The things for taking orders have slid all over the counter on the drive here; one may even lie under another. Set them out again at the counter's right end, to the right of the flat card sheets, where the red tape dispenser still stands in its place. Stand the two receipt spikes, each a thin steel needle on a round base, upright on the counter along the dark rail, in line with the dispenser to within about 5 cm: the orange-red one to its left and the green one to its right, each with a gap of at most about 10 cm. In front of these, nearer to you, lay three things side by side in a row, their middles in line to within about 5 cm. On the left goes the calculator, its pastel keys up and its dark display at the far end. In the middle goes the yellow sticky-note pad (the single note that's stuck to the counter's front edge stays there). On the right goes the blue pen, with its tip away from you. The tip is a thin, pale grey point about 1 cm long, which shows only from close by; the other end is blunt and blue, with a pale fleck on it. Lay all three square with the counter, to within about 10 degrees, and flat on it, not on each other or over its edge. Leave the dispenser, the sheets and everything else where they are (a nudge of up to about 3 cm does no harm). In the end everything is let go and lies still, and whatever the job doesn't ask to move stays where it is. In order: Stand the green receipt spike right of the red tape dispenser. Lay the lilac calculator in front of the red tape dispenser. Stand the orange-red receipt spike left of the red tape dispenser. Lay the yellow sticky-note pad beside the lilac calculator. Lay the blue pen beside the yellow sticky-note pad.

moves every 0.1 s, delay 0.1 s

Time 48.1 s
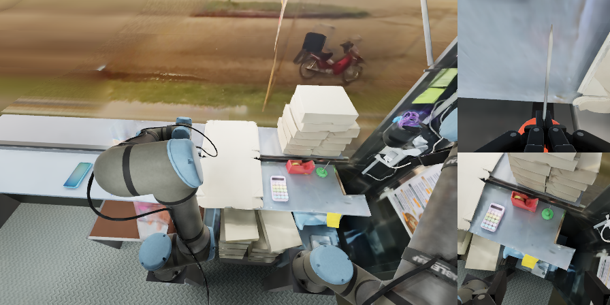C551 R647609331490592539595497530087 L443710374489586450599509492004

L543453512520506508498
L543453513520506508498
L543452513520506508498
L543452513520506508498
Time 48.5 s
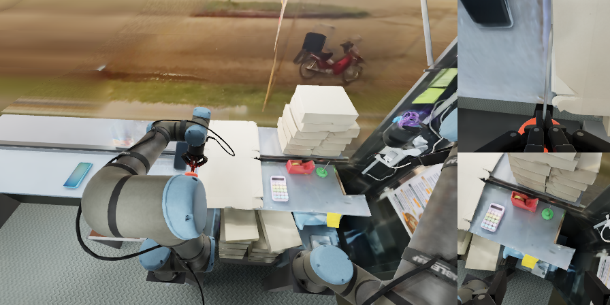C551 R647609331490592539595497530087 L459693378477594474597521489004

L543451513520507508498
L542451513520507508498
L541452512520506508498
L532462509516504506498
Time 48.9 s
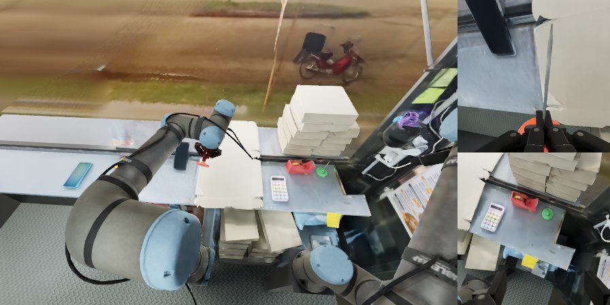C551 R647609331490592539595497530087 L475676383466594500593534487004

L524472507511503505498
L511486503505502502498
L505494502
hold
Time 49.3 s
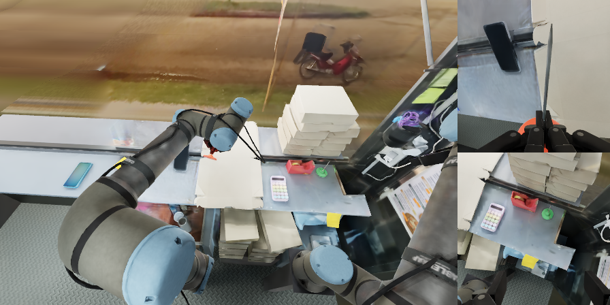C551 R647609331490592539595497530087 L483667385462591514591540489004

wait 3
L501501501
L506503507502500500498
L513506515505501500498
L521510524508502499498
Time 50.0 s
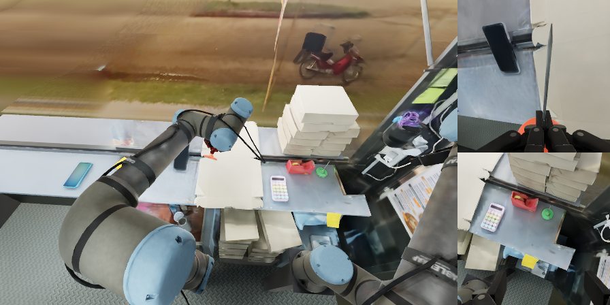C551 R647609331490592539595497530087 L484668386462591515591540489004

L528513529509502498498
L535518533510503498498
L542520536512503498498
L549522539514504497498
